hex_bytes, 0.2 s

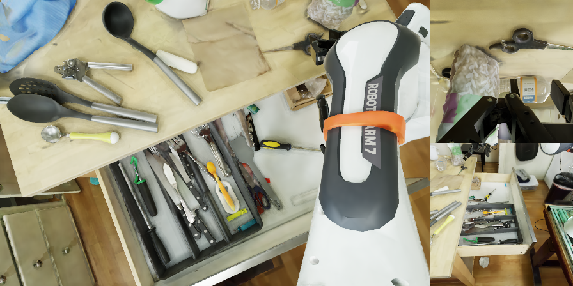R 244 530 325, -23 70 68, -94 2 -34, 42. Camera 622, 0 99 16, 100 0 0

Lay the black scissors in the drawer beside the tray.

7F98047F580780E7FB864
